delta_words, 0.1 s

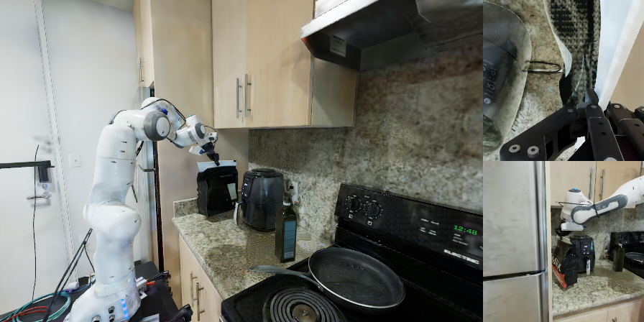R -158 203 1280, 39 86 33, -60 -4 80, 5. Camera 558, 0 14 99, 100 0 0

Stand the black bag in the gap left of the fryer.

R right 48 down 12 away 28 tipnear 2 cw 5 tipright 1 close 5
